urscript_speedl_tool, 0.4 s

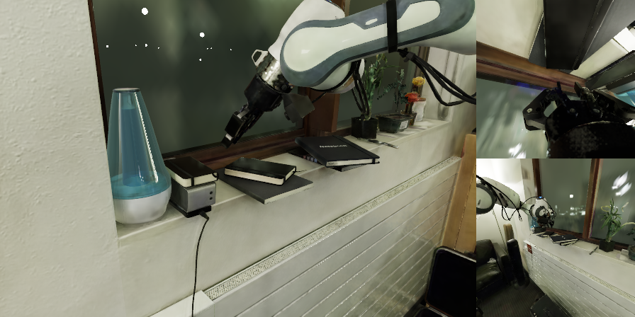R -17 192 720, -52 82 23, -40 0 -92, 40. Camera 278, 0 31 95, 100 0 0

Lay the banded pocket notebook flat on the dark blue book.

speedl(in_tool([0.010, -0.002, 0.062, 0.06, -0.01, 0.09]), a=5)
rq_move(140)
